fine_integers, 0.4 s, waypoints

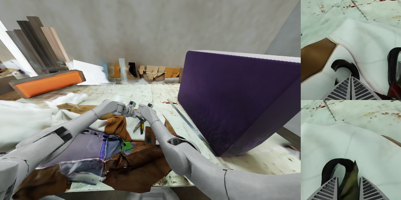R 681 23 85, 60 -17 -78, -39 -91 -10, 34. L 689 154 105, 60 -24 -76, -36 -93 0, 0. Base. Camera 56 24 712, 83 0 -55, 0 -100 0
68101,2272,8535,28597,-6387,10211,3446,68915,15393,10508,27849,-5229,10173,0,0,0,0

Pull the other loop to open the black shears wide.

68014,2229,8308,28553,-6428,10150,4954,69012,15589,10288,27905,-5229,10163,0,-17,5,1
